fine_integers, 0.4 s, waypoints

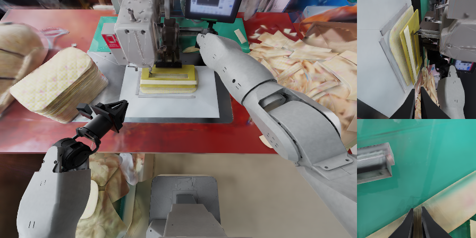R 888 -88 20, 75 -14 -65, -21 -98 -3, 9. L 468 250 110, 86 -40 -31, 30 -8 95, 7. Camera 261 54 516, 35 0 -94, 1 -100 0
88767,-8770,1979,27784,-3172,12932,922,46759,25000,11049,16193,10925,7260,658

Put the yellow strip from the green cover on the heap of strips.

89329,-8548,3039,27628,-3178,13309,912,46757,24987,11026,16196,10929,7259,598
